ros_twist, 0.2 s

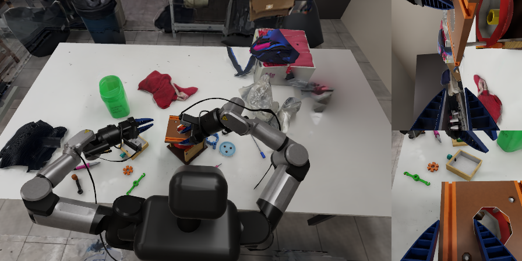R 386 55 204, 3 71 -71, 100 -4 0, 49. L 455 211 219, 58 -79 -21, -15 15 -98, 27. Camera -130 -32 1051, 55 3 -83, 5 -100 0

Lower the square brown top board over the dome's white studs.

right_twist: {linear: {x: 0.003, y: 0.002, z: -0.018}, angular: {x: 0.00, y: 0.00, z: 0.00}}
right_gripper: {position: 0.006}
left_twist: {linear: {x: 0.000, y: 0.000, z: 0.000}, angular: {x: 0.00, y: 0.00, z: 0.00}}
left_gripper: {position: 0.027}
